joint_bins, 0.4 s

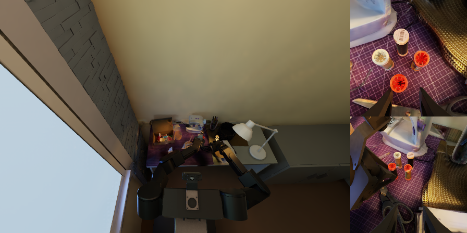R joints -23 45 34 -101 -49 -3 41, 493 -228 125, 71 38 -59, 47 -88 0, 30. L joints 46 8 -64 58 39 32 -48, 558 -137 49, 59 -27 -76, -42 -91 0, 31. Camera -95 61 1216, 63 3 -78, 3 -100 -2

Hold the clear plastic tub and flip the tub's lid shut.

128 128 128 128 128 128 128 79 129 127 127 132 128 131 124 82
